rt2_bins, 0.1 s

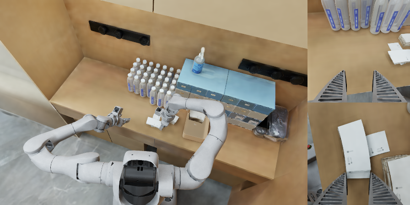R 476 -107 23, 6 12 -99, 88 -48 0, 55. L 484 177 113, 56 -25 -79, -41 -91 0, 66. Camera -166 -39 1351, 54 1 -84, 6 -100 3

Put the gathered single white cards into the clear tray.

0 128 128 131 131 126 128 153 128 128 128 128 128 128 112
